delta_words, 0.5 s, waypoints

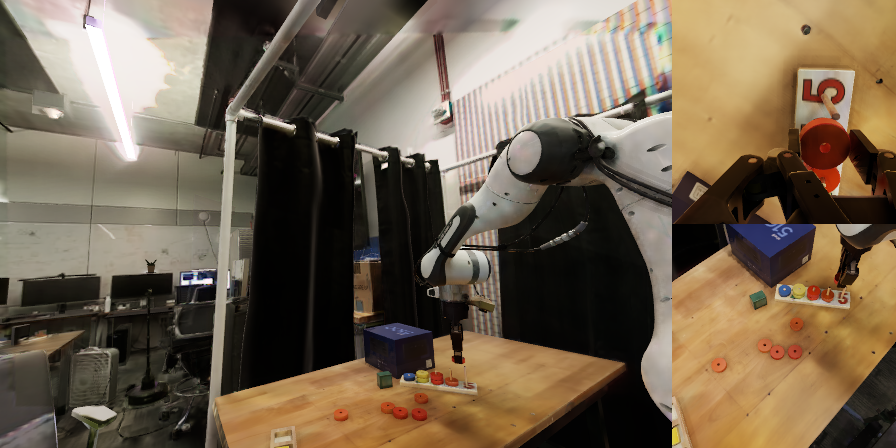R 347 294 856, -3 100 1, -39 0 -92, 36. Camera 379, 1 -14 99, 100 5 0

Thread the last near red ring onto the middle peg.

R left 52 up 4 tipnear 1 cw 1 tipright 2 close 36
